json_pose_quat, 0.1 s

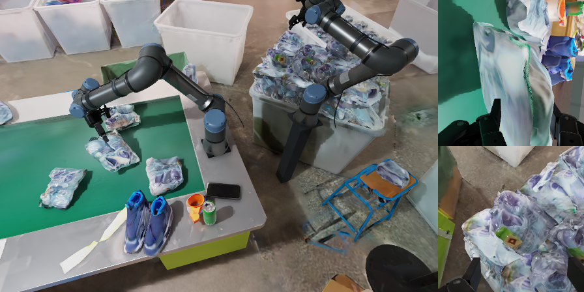R 375 -360 418, 47 0 -88, 2 -100 1, 87. L 141 862 122, -85 -26 -45, -43 -13 89, 48. Camera -853 612 1112, 59 -23 -77, -36 -93 0
{"right": {"position": [0.375, -0.360, 0.418], "rotation": [0.003, 0.970, 0.011, 0.244], "gripper": 0.087}, "left": {"position": [0.141, 0.862, 0.122], "rotation": [0.420, 0.684, -0.508, -0.311], "gripper": 0.048}}

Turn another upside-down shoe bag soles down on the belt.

{"right": {"gripper": 0.088}, "left": {"position": [0.147, 0.864, 0.106], "rotation": [0.421, 0.684, -0.508, -0.310], "gripper": 0.009}}
